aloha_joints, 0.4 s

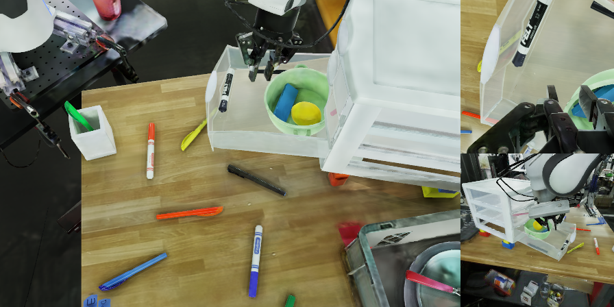R joints 31 28 -1 -109 -23 129 76, 548 249 137, 5 -30 -95, 53 82 -23, 25. Camera 860 -186 777, -32 35 -88, 73 68 1
[0.533, 0.493, -0.011, -1.907, -0.397, 2.257, 1.327, 0.30]

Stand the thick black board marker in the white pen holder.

[0.520, 0.483, -0.011, -1.881, -0.204, 2.074, 1.471, 0.30]
